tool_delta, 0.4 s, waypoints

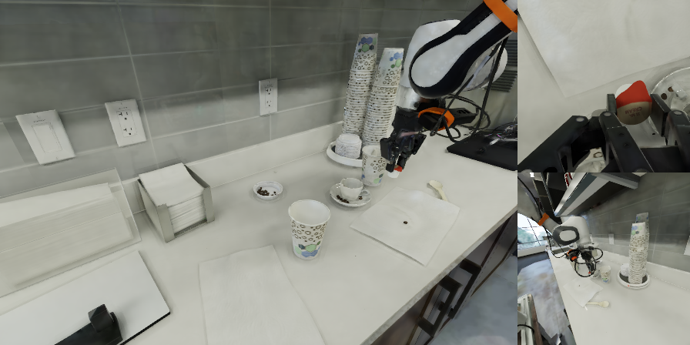R 371 335 622, -2 100 3, -93 -1 -37, 36. Camera 447, -2 48 88, 100 3 0

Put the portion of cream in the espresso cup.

R466568504501504505499
